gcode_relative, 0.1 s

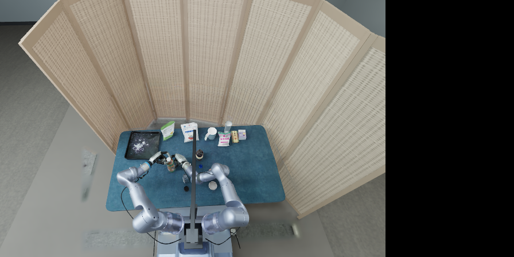R 419 165 116, -31 85 -43, 94 34 1, 52, tips -20 92 114, -43 139 132, -35 75 73, -49 70 65, -64 71 56. L 418 169 205, -21 -98 -1, 98 -21 0, 28, tips 8 96 113, 31 125 142, 37 66 97, 46 70 74, 63 69 66. Camera -108 -5 1397, 56 0 -83, -1 -100 -1

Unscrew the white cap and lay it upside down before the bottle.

T1 G91 G1 X0.3 Y-0.3 Z0.1 A-0.1 B0.1 C-0.5 S2.7
T2 G91 G1 X0.0 Y0.0 Z0.0 A-0.2 B-0.1 C4.1 S0.0
